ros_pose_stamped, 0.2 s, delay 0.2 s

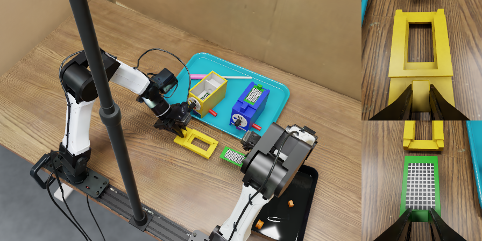R 303 -186 59, -1 67 -74, 100 2 0, 15. L 305 51 30, -1 -70 -71, -100 0 1, 16. Camera -259 -285 1067, 48 29 -83, 51 -86 -1
right_pose: {position: {x: 0.3031, y: -0.1861, z: 0.0587}, orientation: {x: -0.654, y: -0.667, z: -0.251, w: 0.254}}
right_gripper: {position: 0.0155}
left_pose: {position: {x: 0.3049, y: 0.0508, z: 0.0297}, orientation: {x: 0.655, y: -0.654, z: 0.263, w: 0.273}}
left_gripper: {position: 0.0161}

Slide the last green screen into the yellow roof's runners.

right_pose: {position: {x: 0.3068, y: -0.1771, z: 0.0531}, orientation: {x: -0.656, y: -0.661, z: -0.256, w: 0.260}}
right_gripper: {position: 0.0000}
left_pose: {position: {x: 0.3049, y: 0.0507, z: 0.0298}, orientation: {x: 0.654, y: -0.654, z: 0.264, w: 0.274}}
left_gripper: {position: 0.0000}
